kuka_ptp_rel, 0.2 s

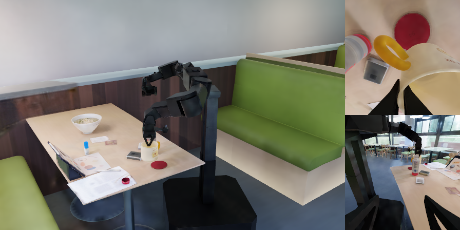R joints -51 80 68 -94 -7 74 -75, 374 -318 228, -16 99 -2, 99 16 0, 70. L joints 100 -73 -121 124 -71 -48 53, 424 343 128, 5 -6 -100, -4 100 -6, 5. Torso joints 100. Base. Camera 474 1933 879, -11 -93 -34, -99 11 0

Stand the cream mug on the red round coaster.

R: GRIP(72.2)
L: PTP_REL {A1 0.30, A2 -2.60, A3 -3.44, A4 4.03, A5 -7.19, A6 5.22, A7 3.01}
L: GRIP(0.0)
